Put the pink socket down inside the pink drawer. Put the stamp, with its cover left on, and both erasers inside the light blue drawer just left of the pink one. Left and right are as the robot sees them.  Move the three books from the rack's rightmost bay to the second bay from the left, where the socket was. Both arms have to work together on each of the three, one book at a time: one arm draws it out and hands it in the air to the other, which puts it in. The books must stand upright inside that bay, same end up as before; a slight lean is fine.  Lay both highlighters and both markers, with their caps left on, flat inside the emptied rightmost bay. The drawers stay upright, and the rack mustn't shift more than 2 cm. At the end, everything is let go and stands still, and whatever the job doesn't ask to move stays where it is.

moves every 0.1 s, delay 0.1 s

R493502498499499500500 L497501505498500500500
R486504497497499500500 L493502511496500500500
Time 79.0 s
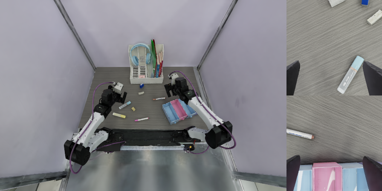C560 R556691375486564576592480534089 L452690367527542587590520462089

R473508494495498500500 L488504522491501500500
R462510491493497500500 L484501531489502500500
R461506492493498500500 L486492534491503499500
R460500494495500501491 L488490534491505498500
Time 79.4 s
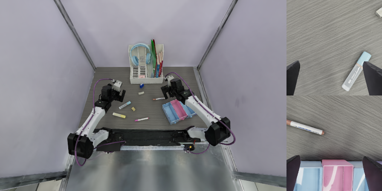C560 R548696372483570569590482540089 L446696373524553582591517463089

R460498495495501501491 L488493533490507498500
R457501493494501501493 L486495535488507499500
R468500495496501501500 L491495526491506499500
R469501495496502500491 L491497524491507499500
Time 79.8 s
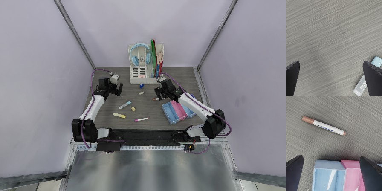C560 R535699369481575563588485545080 L440697384525562574591511461089

R468501494495501500491 L490498524490507499500
R458501493494500500493 L485497532488506499500
R466500495496500500500 L488498525491505499500
R467502493495500500490 L491501518490505499500
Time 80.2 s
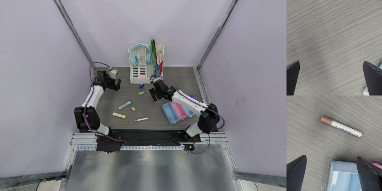C560 R525702367480580557586487549072 L436698394526570566590507457089

R467503492495500499490 L493501514490506499500
R458504492494499499493 L490499521490506499500
R465503493496499499500 L491500517493505499500
R466505492495500499491 L494502508493504499500
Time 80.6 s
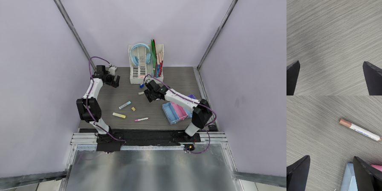C560 R514706365479584550585489552062 L432700401527576558589503454089

R466505491494500499491 L498499502495504499500
R458505490493498499493 L499494506497504498500
R465504490494498500500 L499493507499503498500
R466507487493498499494 L499495504499502498500
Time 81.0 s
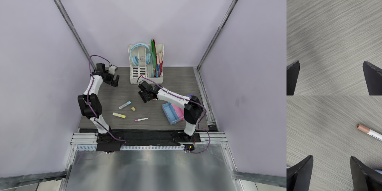C560 R505708363480587546584491554053 L431702402527580554588501453089

R466508487493498498494 L500495502
R457509487492497499495 L501493502
R465508487493497499500 L501492503
R468512485492497498500 L501492504501502498500
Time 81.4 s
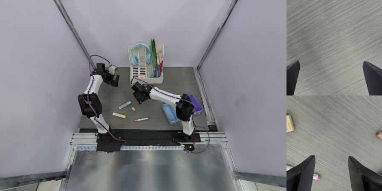C560 R494712361480590539581493558048 L431703402528581552588500452089

R469512485492497497500 L501492504
R461513486491496498500 L500496502
R470511486493497498500
R476515484493497497500 L501501498
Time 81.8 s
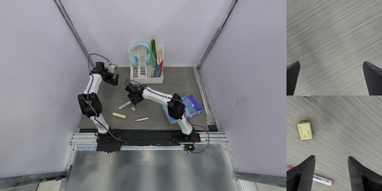C560 R484717360480592532579496561048 L431700403529580553587500451089

R483515485493497497500
R480513489494497498500
R482512489495498498500
R488512489496498498500
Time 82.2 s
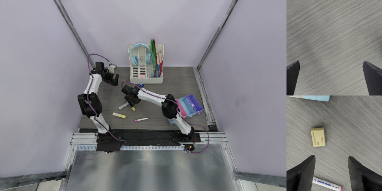C560 R477723357481595526577498564048 L431701403530580552587499451089

R492510489497499499500
R494508491
R494508493
R493511493499499499500
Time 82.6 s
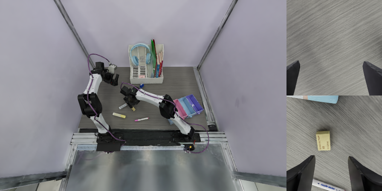C560 R475727356482596522576499565048 L431701403530580552587499451089

R494512493
R494513493
R494512494
R494509495
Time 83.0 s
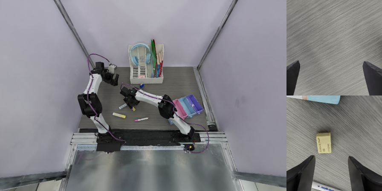C560 R474729356483596521576499565048 L431701403530580552587499451089

R495508495
R495506495
R495505495
R496505494
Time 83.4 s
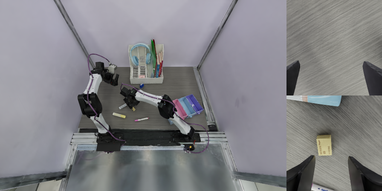C560 R474730356483596522576499565048 L431701403530580552587499451089

R496504495
R498503496
R499502498
hold
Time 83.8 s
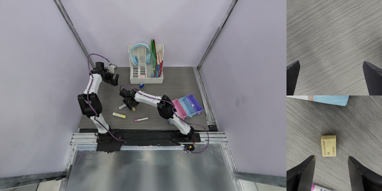C560 R473732354483596521575499566048 L431701403530580552587499451089

R500498501
R500498501
R501498501
R500498501
R500498501
R500498501
R501498501
R500498501
R498500501500498500500
R495502501500497501500
R495506502500496500500
R495510502500496501500
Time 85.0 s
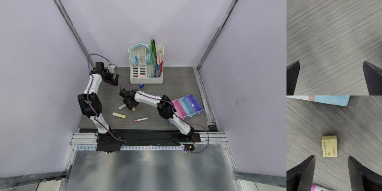C560 R473732354483596521575499566048 L431701403530580552587499451089

R495509502500497501500
R495508502500497501500
R497509501500497501500
R498513501500497500500
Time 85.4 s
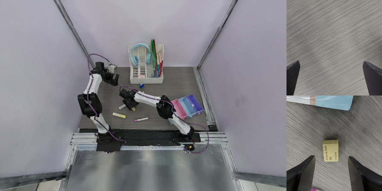C560 R472734354482596521575500566048 L431701403530580552587499451089

R499512500500497500500
R500513500500497499500
R501513500500497499500
R500511500500497499500
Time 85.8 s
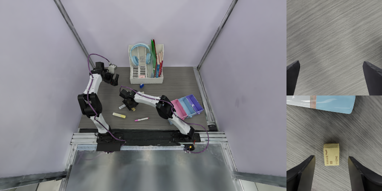C560 R471735354481596521575500566048 L431701403530580552587499451089

R501510499500497499500
R501508499500497499500
R501507499500497499500
R501506500500497499500
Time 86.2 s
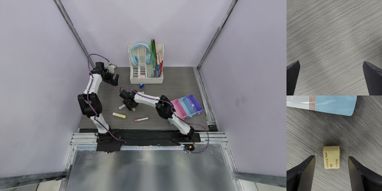C560 R471737354481596521575500566048 L431701403530580552587499451089

R501505500500497499500
R501505499
R501505499
R501504499
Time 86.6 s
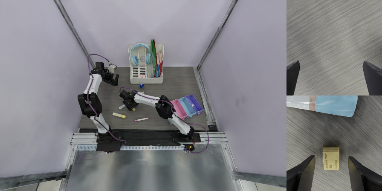C560 R471738354481596521574500568048 L431701403530580552587499451089

hold
hold
hold
hold
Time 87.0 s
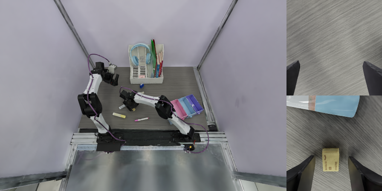C560 R472739354482596520573499568048 L431701403530580552587499451089

R500499500500500501460
R500499500500500500460
R500498500500500500464
R500497501500500500480
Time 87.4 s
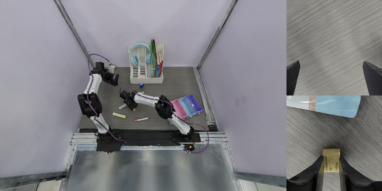C560 R472739354482596520573500568021 L431701403530580552587499451089

R500497500500500500480
R500497500500500500480
R500497501
R500497501
R500497500
R500497500
R500492500
R499486500
R504473499500499501490
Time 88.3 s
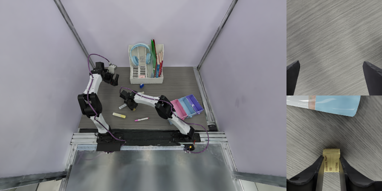C560 R472738354482596520573499568022 L431701403530580552587499451089

R509464498500497500490
R525460493499491500490
R537452490500486501490
R544450490501483503490
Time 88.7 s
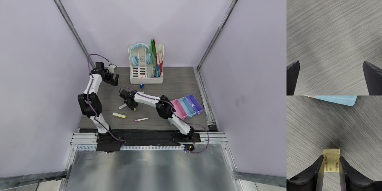C560 R475735352484597517570499572021 L431701403530580552587499451089

R546455490501481503490
R541468494501482503490
R540480493500481502490
R540484491500481501490
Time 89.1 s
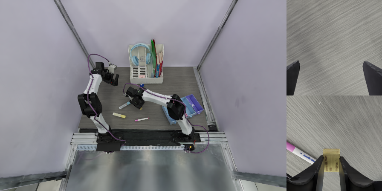C560 R487722349481597515559499581021 L431701403530580552587499451089

R537483491501481502490
R537478491501481503490
R538477491501480504490
R538480491501481503490
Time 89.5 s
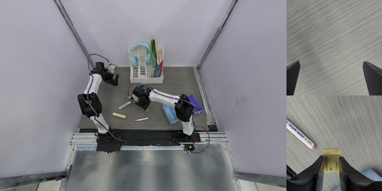C560 R500720345482598509544500590021 L431701403530580552587499451089

R543483489500481501490
R545485487500481500490
R544487485499481499490
R546487483499480499490
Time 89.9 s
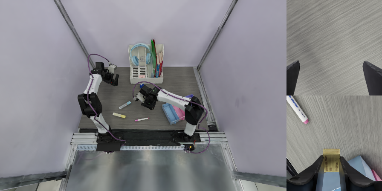C560 R513713343479597507526499596022 L431701403530580552587499451089

R546487483498480499490
R546490483498481499490
R547490483498480499490
R548492481498480498490
